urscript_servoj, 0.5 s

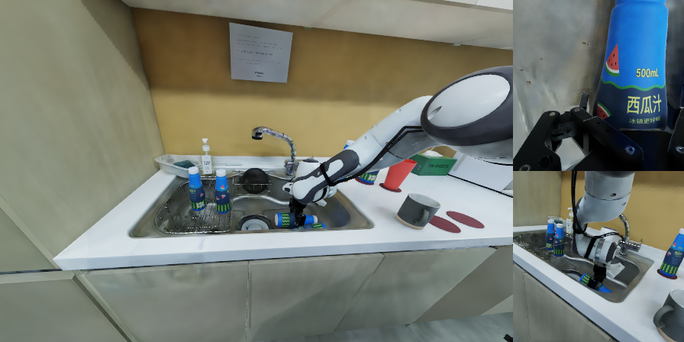R joints -9 57 18 -93 -21 147 -72, 660 94 -179, 0 4 -100, -100 -1 0, 79. Camera 122 382 379, 89 -13 -43, -12 -99 5
servoj([-0.1584, 0.9985, 0.3149, -1.6246, -0.3685, 2.5712, -1.2590])
rq_move(24)

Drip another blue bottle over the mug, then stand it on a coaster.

servoj([-0.1582, 0.9935, 0.3155, -1.6296, -0.3623, 2.5696, -1.2590])
rq_move(23)
